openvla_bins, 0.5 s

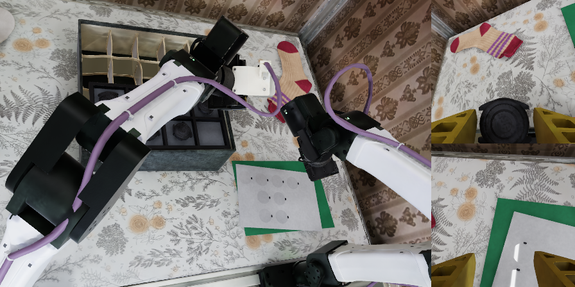R 235 33 807, 28 14 95, 30 93 -23, 44. L 55 -117 744, 49 2 87, 0 100 -2, 40. Camera 723, 38 -43 -82

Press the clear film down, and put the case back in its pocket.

118 147 167 116 141 157 122 98 162 126 87 94 102 72
